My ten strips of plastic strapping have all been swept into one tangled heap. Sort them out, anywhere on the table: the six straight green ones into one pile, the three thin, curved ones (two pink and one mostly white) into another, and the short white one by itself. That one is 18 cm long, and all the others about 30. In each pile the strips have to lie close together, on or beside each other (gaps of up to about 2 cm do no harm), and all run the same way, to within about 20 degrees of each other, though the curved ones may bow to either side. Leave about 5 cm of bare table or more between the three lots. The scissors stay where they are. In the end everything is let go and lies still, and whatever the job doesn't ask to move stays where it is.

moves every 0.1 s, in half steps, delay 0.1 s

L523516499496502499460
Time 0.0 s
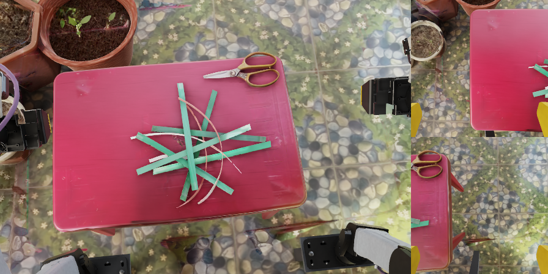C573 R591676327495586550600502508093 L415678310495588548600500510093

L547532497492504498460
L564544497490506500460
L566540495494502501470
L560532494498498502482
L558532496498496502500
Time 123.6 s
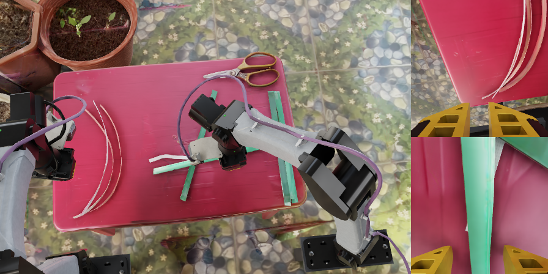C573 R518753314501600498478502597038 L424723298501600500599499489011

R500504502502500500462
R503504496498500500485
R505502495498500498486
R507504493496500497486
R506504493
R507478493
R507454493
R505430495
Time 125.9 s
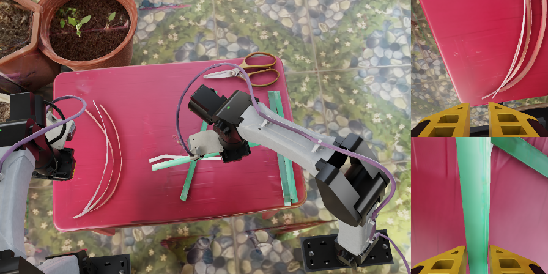C573 R518741315501600499478501597015 L424723298501600500599499489011

R498506502
R498506502
R496506499
R498506500
R498506502
R498504502
R510504500500516500490
R523506499500532500490
R534506495500546500490
R544504495500554500490
R543494501503558505490
R536484503507560507490
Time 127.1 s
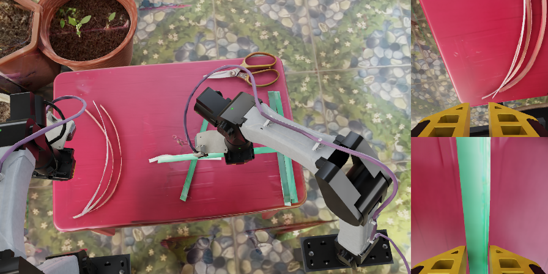C573 R523743313505600495497505600015 L424723298501600500599499489011

R534484503509562508490
R534488503507562506490
R536492501507562506490
R538494502505562505490
R538494502507560506490
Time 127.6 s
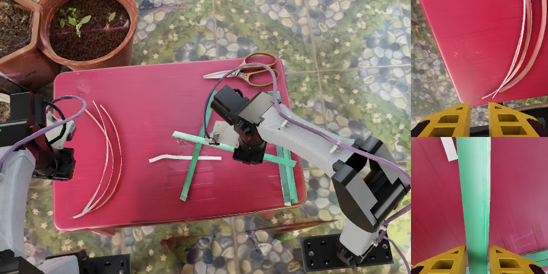C573 R530742313503600496532503595015 L424723298501600500599499489011

R536492501507560506490
R536492501507560506490
R536492503507562506490
R538494504507562506490
R538494502507562506490
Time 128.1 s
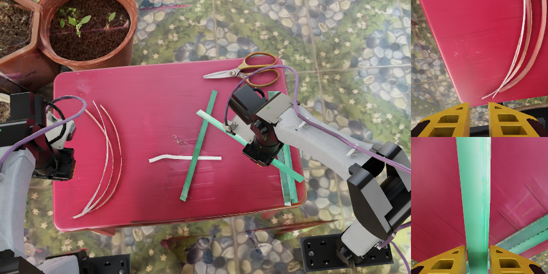C573 R538742313502600496563502578015 L424723298501600500599499489011

R539496500507560504490
R536496501507560504490
R536498501507560504490
R538498502507560504490
R538502502507560504490
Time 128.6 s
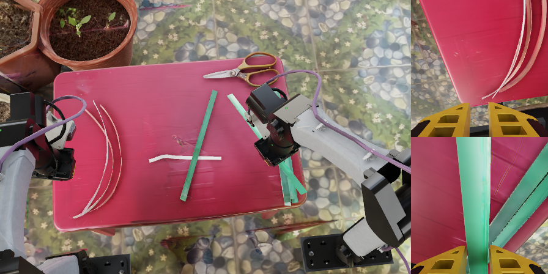C573 R546742312502600496586501551015 L424723298501600500599499489011

R538504502507560504490
R535510501507560504490
R532514502507560504490
R522510504507544504490
R515512507509528504490
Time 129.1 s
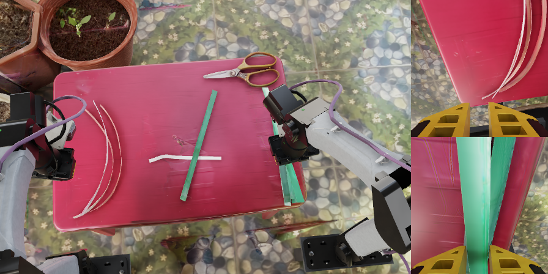C573 R553744311501600495599500516015 L424723298501600500599499489011

R509516506509516504490
R509518504507510504490
R509512506507506504490
R506512509508506502490
R505516507508504502490
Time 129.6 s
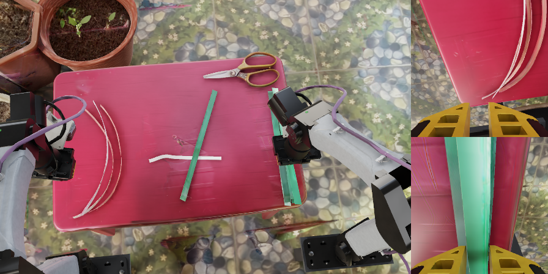C573 R554747312500600496599501511015 L424723298501600500599499489011

R505520503506504501490
R506524501506504501490
R505520503504504501490
R505514503
R505512503
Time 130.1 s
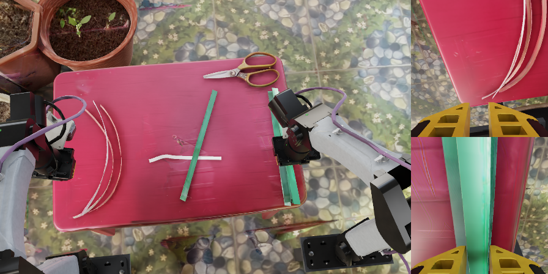C573 R554749312499600498599501510015 L424723298501600500599499489011

R506512501
R506512501
R508512500
R506510499
R506506499
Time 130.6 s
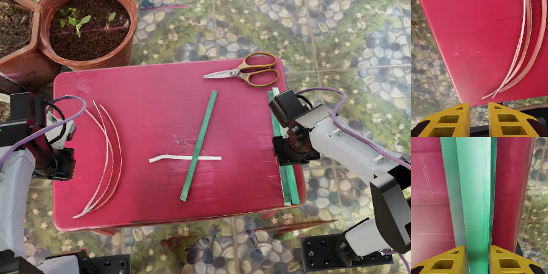C573 R555749312498600498600502510015 L424723298501600500599499489011

R502502502
hold
hold
R502502498500500498515
R502502498500500498515
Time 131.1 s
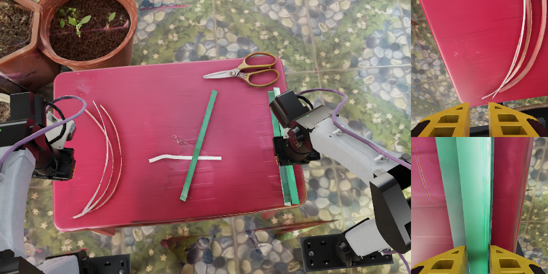C573 R555750312498600499600502509016 L424723298501600500599499489011

R502500498500500498512
hold
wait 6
R495474503
R489448504
R463440511500504500500
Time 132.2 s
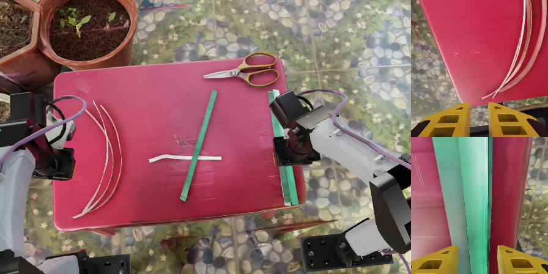C573 R555750312499600498600502508028 L424723298501600500599499489011

R440440514502510500500
R426458511500514498500
R427480506495518495500
R429494506491522494500
R429496508493524494500
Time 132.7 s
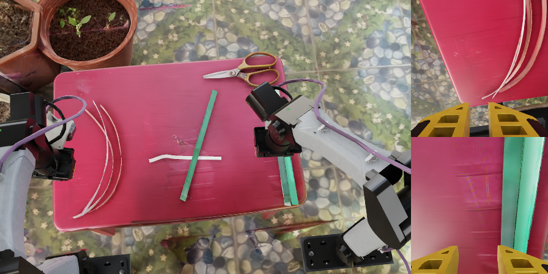C573 R541742316497600502600503504028 L424723298501600500599499489011

R426492513495524495500
R424492513497524495500
R426494511497522495500
R429494510495522493500
R429496510495522493500
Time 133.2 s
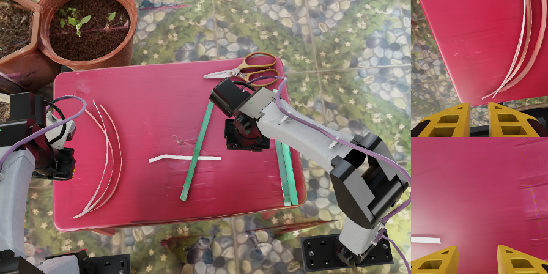C573 R524742320497600501600503492028 L424723298501600500599499489011

R428496512495522493500
R437498508495522493500
R448498506496520491500
R461498502494516491500
R480498496494512491500
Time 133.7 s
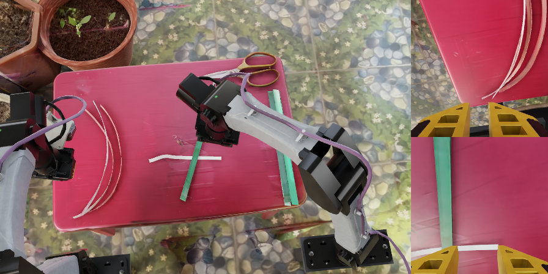C573 R508742324496600502598504481028 L424723298501600500599499489011

R487500495494510491500
R489500494494508491500
R484502497496506491500
R487502495496504491500
R489502494496504491500
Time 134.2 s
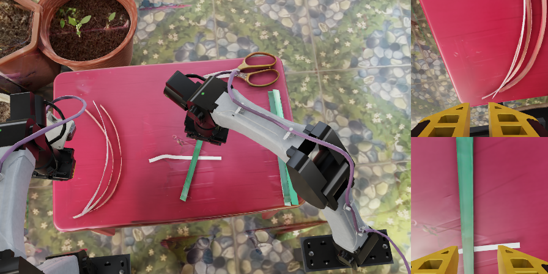C573 R503742325497600502597503475028 L424723298501600500599499489011

R491502496495504493500
R491502496495504493500
R493502496496504491500
R497504493496502491500
R502504492496500491500
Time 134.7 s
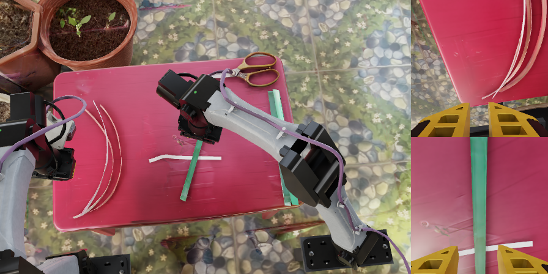C573 R499742326497600502596503473028 L424723298501600500599499489011

R508504491496500491500
R507502493495500493500
R506502493497500493500
R506502493497500493500
R505504495497500493500
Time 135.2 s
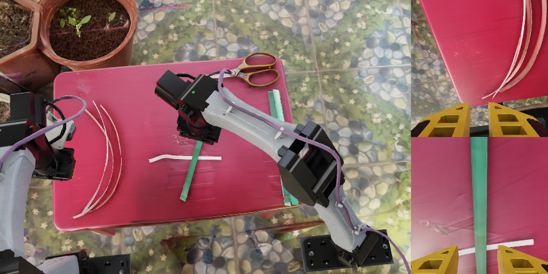C573 R499742325498600501596502472028 L424723298501600500599499489011

R505502497
R503502496
hold
hold
hold
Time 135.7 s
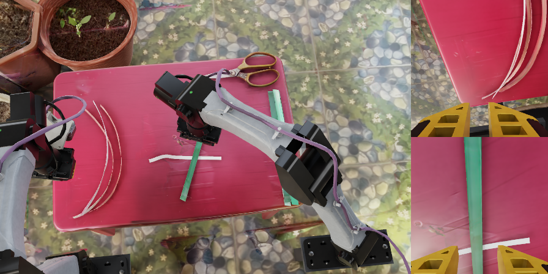C573 R500742324501600500596499472028 L424723298501600500599499489011

hold
hold
R498518500500500502511
R496532499500500502511
R495544497500500502506
R495550497
